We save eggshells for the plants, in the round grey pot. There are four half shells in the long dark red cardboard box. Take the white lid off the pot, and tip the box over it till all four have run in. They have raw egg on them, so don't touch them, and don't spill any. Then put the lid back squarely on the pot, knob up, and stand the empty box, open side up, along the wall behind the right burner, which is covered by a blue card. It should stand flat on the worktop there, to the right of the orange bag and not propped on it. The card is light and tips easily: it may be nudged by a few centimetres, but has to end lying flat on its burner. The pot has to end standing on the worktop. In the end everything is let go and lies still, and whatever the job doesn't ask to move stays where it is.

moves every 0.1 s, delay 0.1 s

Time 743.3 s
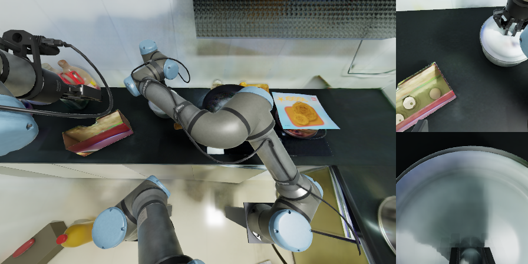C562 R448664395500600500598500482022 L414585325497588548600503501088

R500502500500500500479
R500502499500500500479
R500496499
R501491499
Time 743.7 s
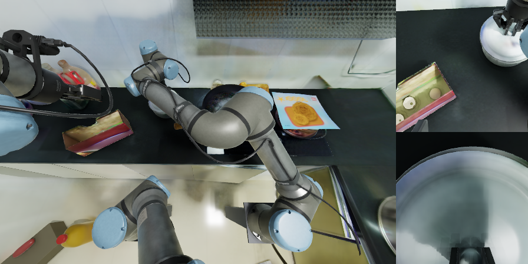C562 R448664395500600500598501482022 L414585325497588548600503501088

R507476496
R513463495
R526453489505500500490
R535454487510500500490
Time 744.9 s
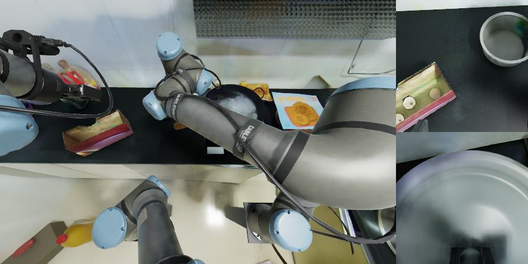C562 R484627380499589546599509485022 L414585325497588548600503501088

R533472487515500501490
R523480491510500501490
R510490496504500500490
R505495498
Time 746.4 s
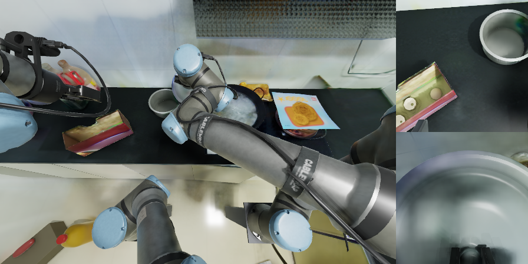C562 R494619376498581559598511487022 L412587327499589546600504495088

L476524511496513500500
L474529511495515500500
L471533511496516500500
L469537510496518500500
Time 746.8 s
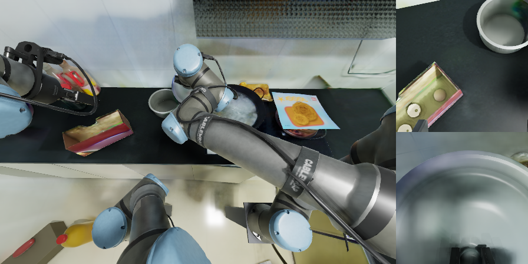C562 R494619376498581559598511487022 L403597330507591541597503477088

L467539509497519500500
L467541507497520499500
L466543506498520498500
L467545503500520497500
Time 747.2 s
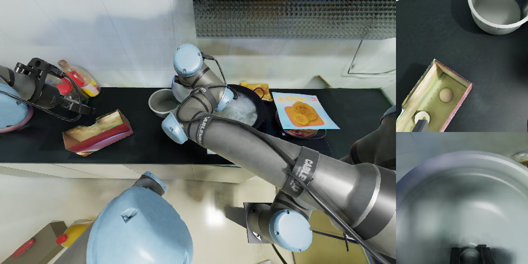C562 R494619376498581559598511487022 L392610333515592535590501457088

L468545502501520497500
L470545499502520497500
L472543498502519497500
L475542496504518497500
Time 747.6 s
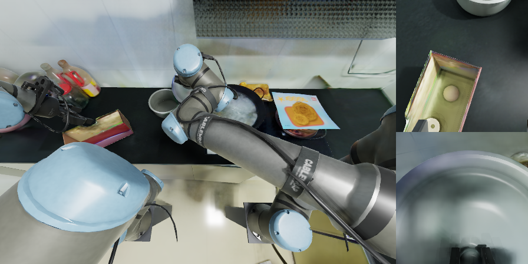C562 R494619376498581559598511487022 L379628333529591530575499433088

L478539496504517497500
L481536495505515497500
L483532495504513497500
L486528495505511497500
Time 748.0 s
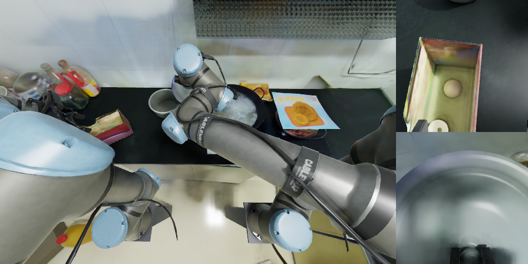C562 R494619376498581559598511487022 L373640331537588529562500421088

L489523495504509498500
L492516496503506498500
L495510498502504499500
L498505499
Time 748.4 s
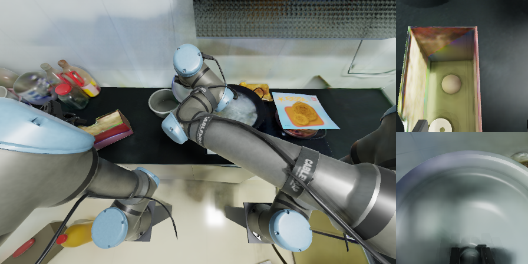C562 R494619376498581559598511487022 L369648330542586529553502415088

hold
hold
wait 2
L498514500
L495544499
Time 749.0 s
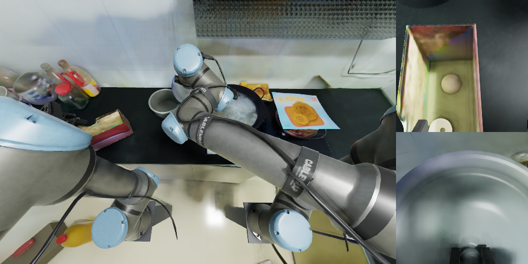C562 R494619376498581559598511487022 L369649330543586529552503415088

L495570497
L498565496
L500535497
L500510499
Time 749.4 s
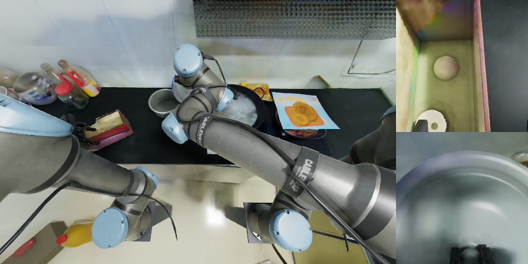C562 R494619376498581559598511487022 L368670329543586529552503415088

hold
hold
hold
L500500500500500500460
L500500500500500500460
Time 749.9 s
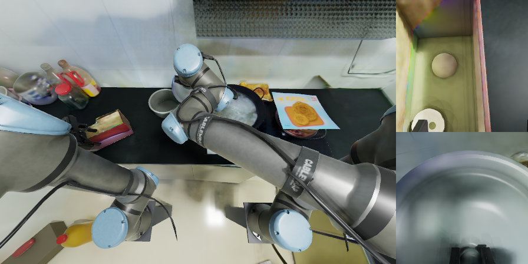C562 R494619376498581559598511487022 L368670329543586529552503415087

L500500500500500500460
L500501500500500500460
L500501500500500500460
L500501500500500500460
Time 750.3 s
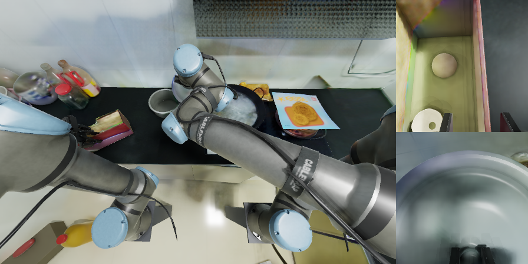C562 R494619376498581559598511487022 L367670329543586529552503415035

L500501500500500500466
L500501500500500500481
L500501500500500500493
L500501500500500500495
